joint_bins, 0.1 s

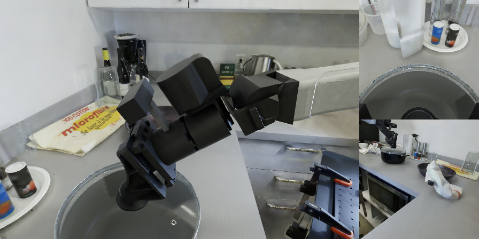R joints 39 129 120 -23 0 0, 481 393 163, 66 53 -53, 63 -78 0, 42. Camera 275 534 419, 54 -71 -45, -79 -61 2

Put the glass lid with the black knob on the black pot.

128 129 129 127 128 128 0
